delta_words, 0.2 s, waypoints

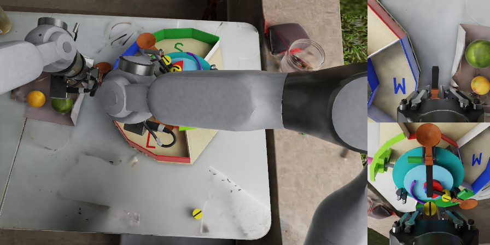R -23 678 404, 22 76 61, -94 0 34, 26. L -271 825 457, 1 96 26, -100 0 7, 22. Camera 896, 0 93 37, 100 0 0

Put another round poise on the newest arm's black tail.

R down 3 near 3 cw 1 close 26 L tipaway 0 close 1
